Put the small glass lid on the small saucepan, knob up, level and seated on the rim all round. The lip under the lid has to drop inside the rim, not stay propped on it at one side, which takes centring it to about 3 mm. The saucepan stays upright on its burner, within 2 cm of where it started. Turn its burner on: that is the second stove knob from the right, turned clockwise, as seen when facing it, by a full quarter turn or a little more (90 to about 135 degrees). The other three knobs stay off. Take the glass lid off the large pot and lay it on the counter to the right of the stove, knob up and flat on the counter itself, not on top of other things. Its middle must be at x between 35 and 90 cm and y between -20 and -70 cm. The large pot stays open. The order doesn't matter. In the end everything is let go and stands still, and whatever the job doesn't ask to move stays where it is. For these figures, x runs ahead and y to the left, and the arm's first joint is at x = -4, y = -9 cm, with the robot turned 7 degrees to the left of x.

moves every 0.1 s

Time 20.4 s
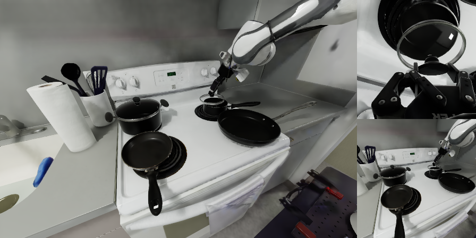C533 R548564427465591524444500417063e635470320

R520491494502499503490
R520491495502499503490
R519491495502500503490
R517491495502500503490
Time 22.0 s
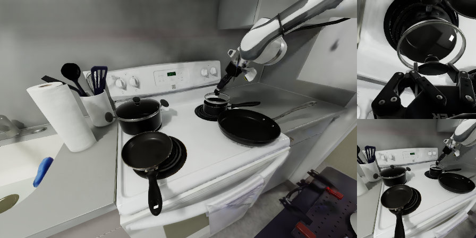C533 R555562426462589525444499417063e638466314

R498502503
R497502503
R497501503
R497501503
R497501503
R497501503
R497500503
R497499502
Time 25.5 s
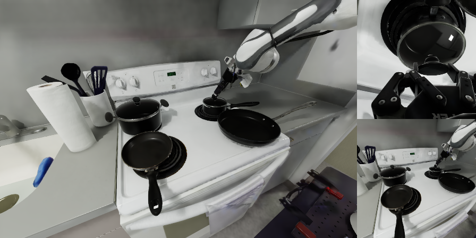C533 R553570428462589525444500417063e637470320

R503502495
R503501495
R503501495
R503501496
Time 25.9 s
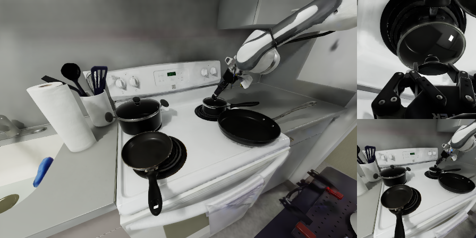C533 R553570427461588526444500417063e637469320

R502501496
R502500497
R502500498
R501500498
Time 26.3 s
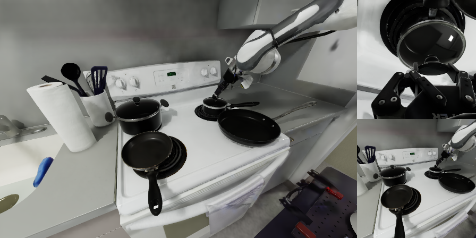C533 R554570427461589526444500417063e637469319

R501500499
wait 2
R501500499499500500520
R501500499499500500520
R501500499499500500520
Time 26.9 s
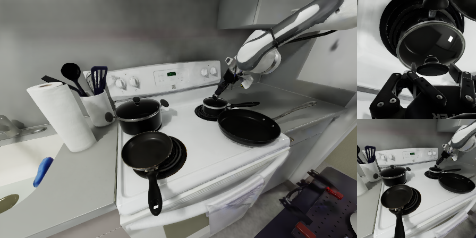C533 R554571426462589525444499417074e637469319

R500500501500500500513
R499499502
R499499502
R499499502
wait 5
R499488502503502502500
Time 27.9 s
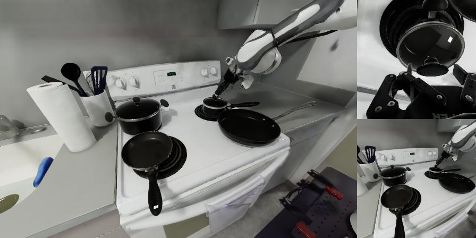C533 R554570426462589525444499417082e637469318

R499477502505505505500
R499467507508508507500
R500464509509509508500
R502467517511510508500
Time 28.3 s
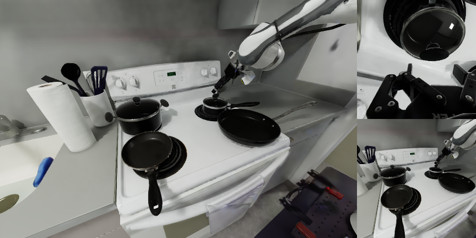C533 R553561429458584534438500421082e637467315

R503472525511511509500
R503476532512512510500
R502479536511513511500
R501481538511513511500
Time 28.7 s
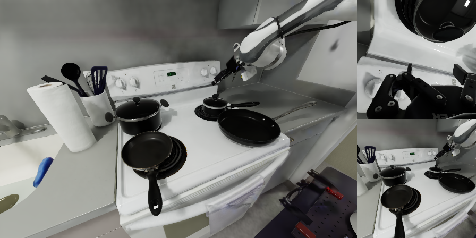C533 R554551438455575548430504428082e637467314

R499482541510513512500
R497482544510513512500
R494482546510513512500
R492481547511512512500
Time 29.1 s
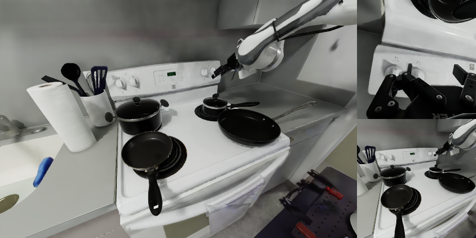C533 R556544449455565561421504438082e637468317

R490481547511512512500
R490481548511512512500
R491482549512511512500
R490489537509508509500
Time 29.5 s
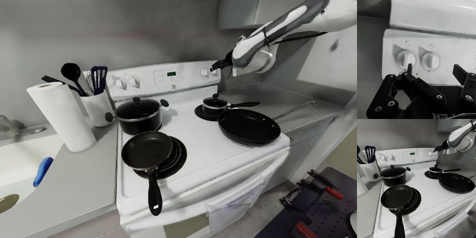C533 R557537460457553573415501448082e634471322

R490497525506504506500
R491502516503502504500
R492503511502501502500
R492503508
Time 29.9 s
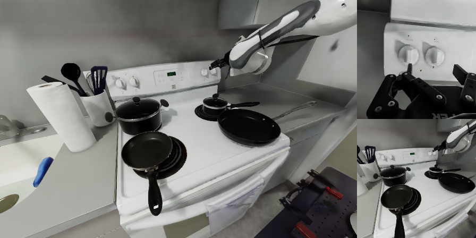C533 R556536464457550575413500450082e632474325

R492503507
R493504506
R496504505
R499503504
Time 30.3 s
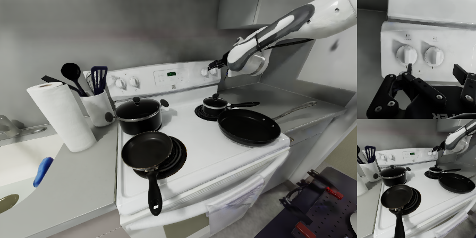C533 R554537465457549576413500450082e631475326

R500501502
hold
R500498498
R500498498
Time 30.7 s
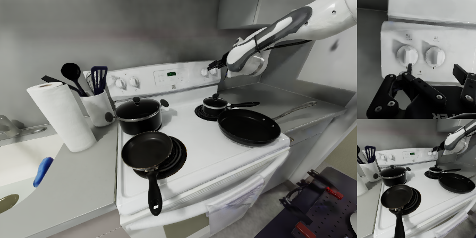C533 R554537466457549576413500450082e631476327

R501499498
R502499498
R502500498
R502500498
R502500498
R502500498
R495505503503503502460
R489509506505505503460
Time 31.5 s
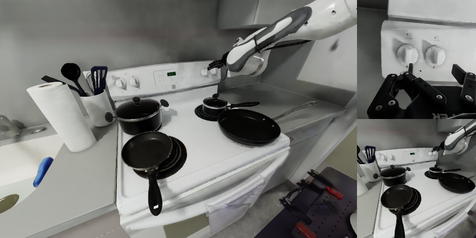C533 R554537466457548577413500451074e630476327

R484513509506506504460
R484515508505505503467
R484514510505504503476
R487511513505504503486
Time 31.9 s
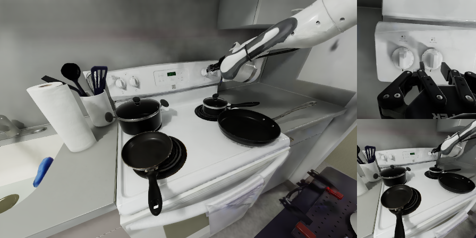C533 R550540466459543581411501455037e624479328

R490509514504505503500
R490508514504505503500
R490508513504504503500
R489508512504503502500
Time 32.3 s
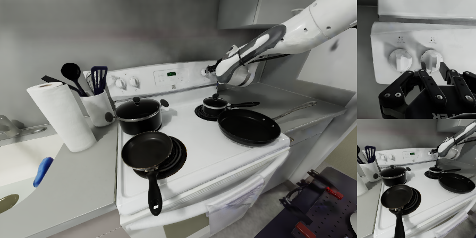C533 R548541468461539583409500458035e620482330

R490509512504504502500
R493508512504504502500
R494506509503503501500
R495505508
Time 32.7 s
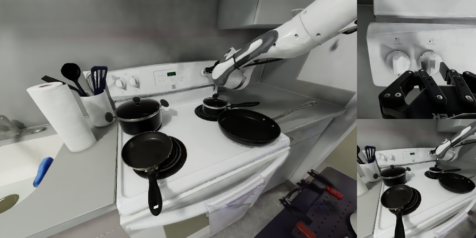C533 R546543470462537585408499460035e617485331

R498504507
R499503507
R499503506
R499503505
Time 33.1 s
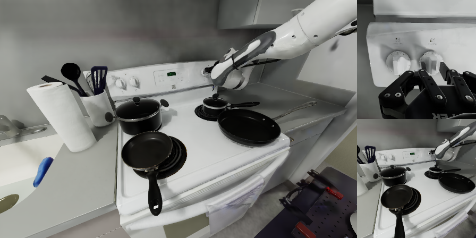C533 R546543471463536586408499461035e616486332

R498503503
R499502502
hold
hold
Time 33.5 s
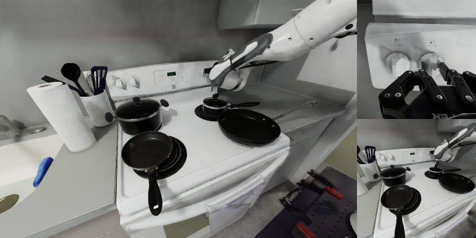C533 R545544472464536586408500461035e615487333

hold
hold
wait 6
R501500498500500500465
R501500498500499500465
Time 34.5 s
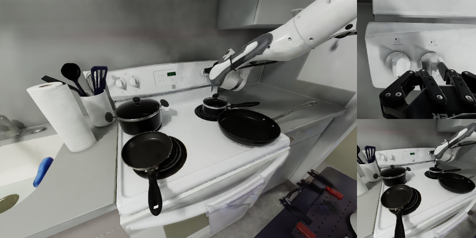C533 R545544472464535586408500461027e615487333

R501500498500499500468
R500500498500499500479
R502500499500500500486
R502500499500500500486
R502500499500500500486
R502500499
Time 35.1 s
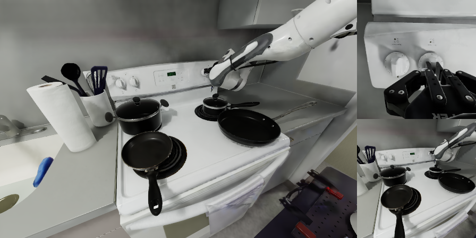C533 R545544472463535586408500461014e615487333

R502500499
R502500499
R502500499
R502500499491508519490
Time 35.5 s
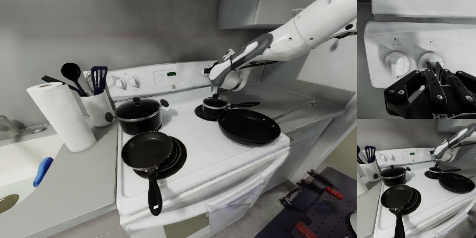C533 R545543472463535586408499461014e616487333

R502500499483515537490
R502500499477522552490
R502500499474525559490
R503500500473527563490
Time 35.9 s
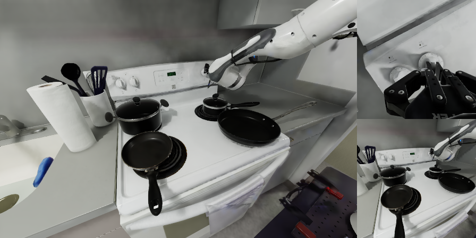C533 R545543471462536585415450483014e619487335

R503500500472528564490
R503501500472529565490
R503501500471530565490
R503501500471530565490e505508509
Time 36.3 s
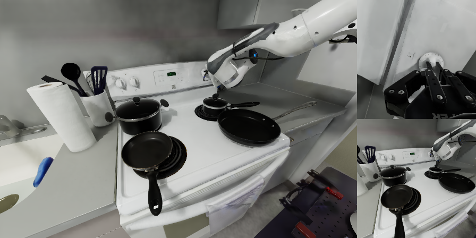C533 R545543471461536585462410521014e623489339

R503501500471530566490
R503502501479523547490
R503502501487515529490
R503502501493509515490
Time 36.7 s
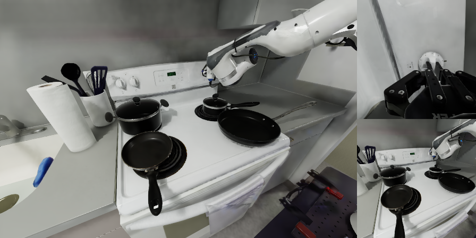C533 R545543471461535585507409541014e625490341

R503502501496507509490
R503502501497506507490
R503502501497505506490
R502502501498505505490
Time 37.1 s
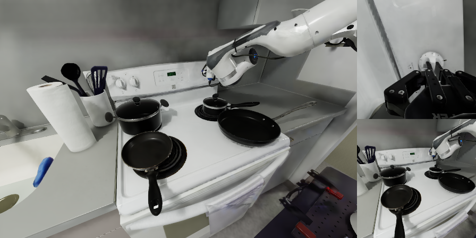C533 R545543471461535585510410542014e625490341

R503502501498504504490
R502502501498504504490
R503502501498504504490
R503502501498504504490
R502502501498504504490
R502502501498504504490
R502502501498504504540
R502502501498504504540
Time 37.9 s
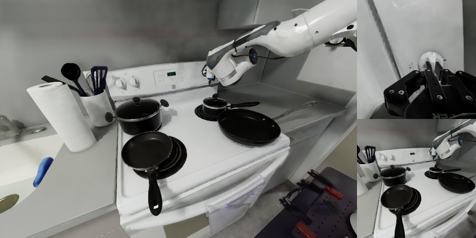C533 R545542471462535586511410541020e625490341

R502502501498504504540
R499504500497503504540
R498504501498502503533
R497502501499501502523
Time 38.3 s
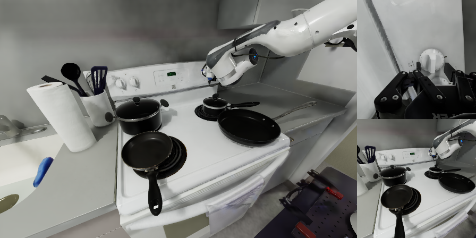C533 R546543471463535586514411543057e625490341

R496501502499500502515
R497501502500500501506
R497500502
R497500503
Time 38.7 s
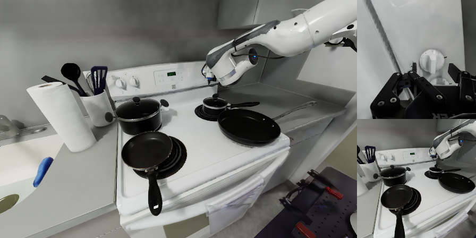C533 R546543471463535586515411543067e625490341

R498501503
R499501503
R500502502
hold
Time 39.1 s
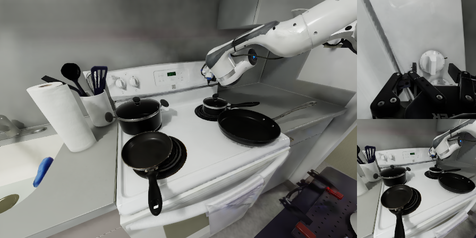C533 R546543471463535586516411543067e625491341

hold
R505495488502499496500
R509491475503497493500
R505489465504492489500
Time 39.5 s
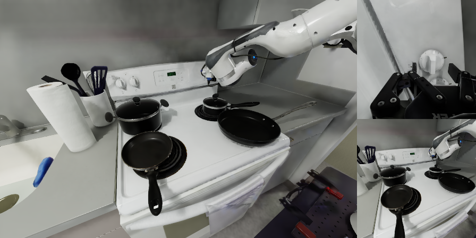C533 R546543470463534586514410542067e625490341

R500489457503487485500
R492490457503483482500e512461466
R485493458502479480500e509463465
R480496460500477479500
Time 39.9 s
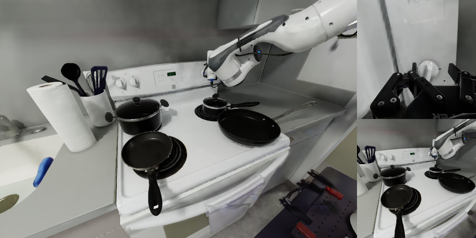C533 R540539462455536582496408538067e627484336

R480499461499478479500
R480500462499478479500
R478500463500477479500
R478500464501477479500
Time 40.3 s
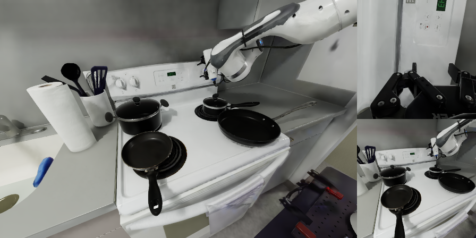C533 R529537454445543571473410534067e626479330

R479502465501477478500
R480503465501477478500
R480503466501477478500
R479501467501477479500
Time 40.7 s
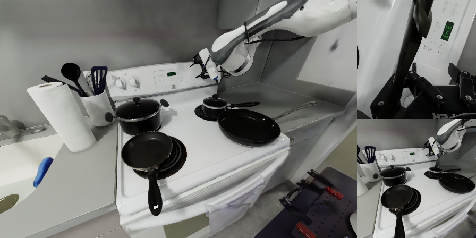C533 R520537445439553559451416523067e625476325

R479501469501478479500
R479502471501478479500
R479503471501478479500
R479504471502480480500
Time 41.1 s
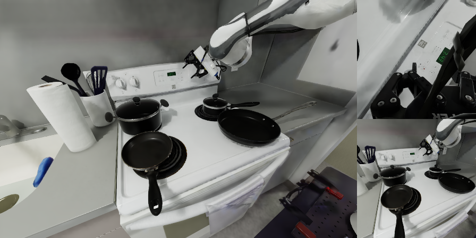C533 R510536437438562547433426509067e623475323

R478504472504482481500
R477506471507487482500
R475508471508490483500
R473510470509493485500
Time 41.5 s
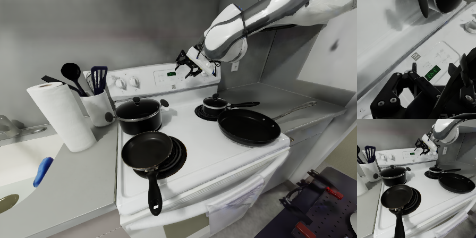C533 R500535428441568544423437493067e619476320

R473510471509495486500
R474511473509496486500
R475512475509496486500
R475512476509497486500
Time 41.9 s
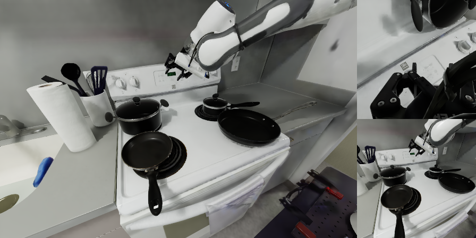C533 R488536418445569547417448481067e612476316

R475512478509497486500
R475512479510498486500
R475512480510498486500
R475512480510498487500
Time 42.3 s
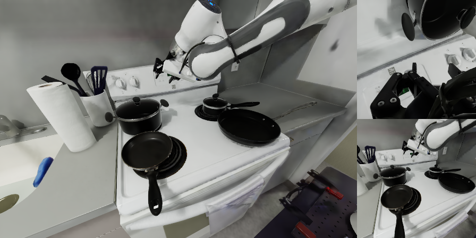C533 R478538408450570552413460471067e606479312

R475512481511498487500
R475512483511498487500
R475511483511498487500
R474511484511498487500
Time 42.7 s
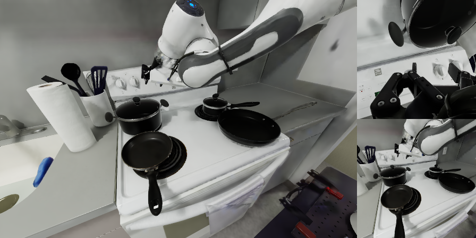C533 R467540398454569556412472462067e599482309

R474510485512499487500
R484508494509501490500
R486508497509501490500
R489507500509501491500
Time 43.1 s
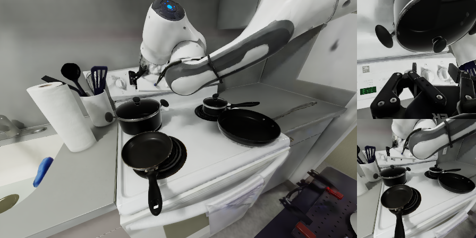C533 R458541391457568560412483456067e593486306

R489507500509501491500
R494507503506501493500
R496506504506502493500
R499506506505502494500
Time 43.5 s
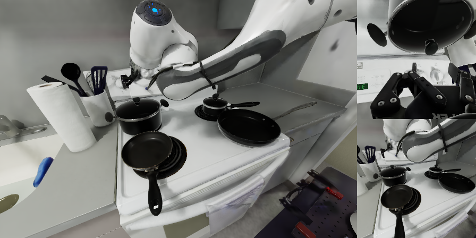C533 R453542387459566563412489454067e589490304

R500505507506502493500
R500505507505502494500
R501505507505502494500
R502506508505502494500
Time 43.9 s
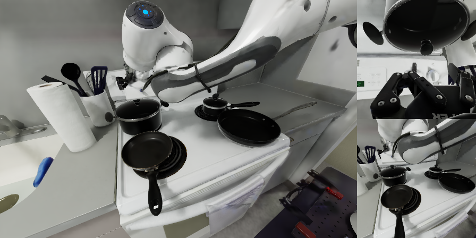C533 R450542385460565564412493453067e587492303

R502506508505502494500
R503506508504501494500
R505505510504502494500
R508504512503502495500
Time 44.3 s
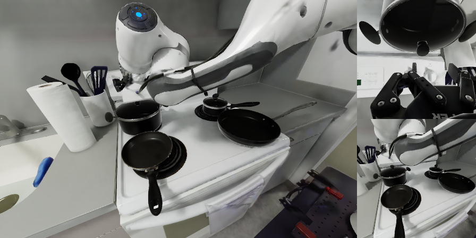C533 R448543383460565565412495452067e586494303

R509504513503502495500
R510504514503502495500
R511504514503502495500
R511505513502502495500
